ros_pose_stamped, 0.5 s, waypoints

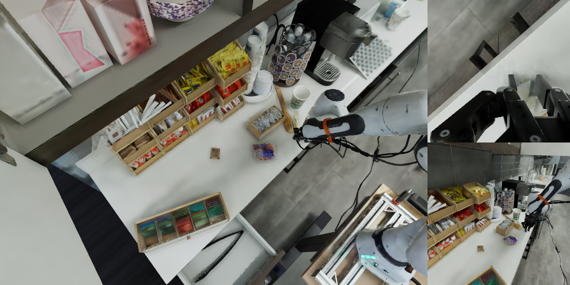R 500 -155 17, -1 1 -100, 65 76 0, 28. Camera 390 517 1037, 33 -29 -90, -65 -76 0
pose: {position: {x: 0.4999, y: -0.1549, z: 0.0172}, orientation: {x: -0.349, y: -0.937, z: -0.003, w: 0.009}}
gripper: {position: 0.0282}

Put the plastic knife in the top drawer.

pose: {position: {x: 0.5036, y: -0.1572, z: 0.0097}, orientation: {x: -0.350, y: -0.937, z: -0.001, w: 0.002}}
gripper: {position: 0.0287}
